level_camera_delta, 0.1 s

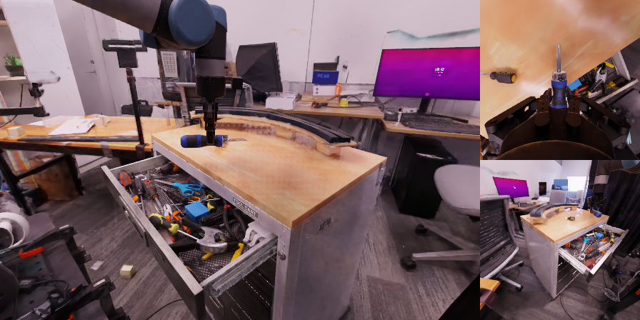R -82 208 621, -6 100 -5, 7 -4 -100, 33. Camera 295, 0 41 91, 100 1 0

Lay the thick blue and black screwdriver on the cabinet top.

R564502525502460502467
